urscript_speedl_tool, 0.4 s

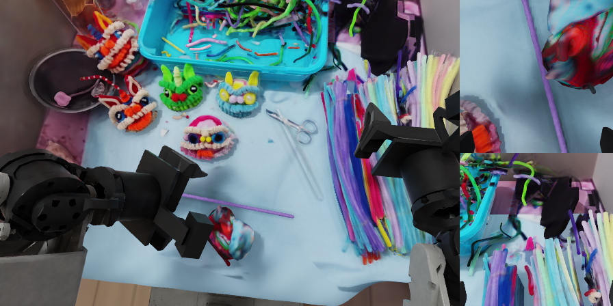R 232 357 175, 10 36 93, 99 1 -11, 89. L -77 420 69, 48 87 12, -42 35 -83, 80. Camera 510, -4 95 32, 100 4 0

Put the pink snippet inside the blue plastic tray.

speedl(in_tool([0.000, 0.000, 0.000, 0.00, 0.00, 0.00]), a=5) # right
rq_move(3) # right
speedl(in_tool([-0.190, -0.161, -0.015, 0.06, -0.56, -0.65]), a=5) # left
rq_move(27) # left
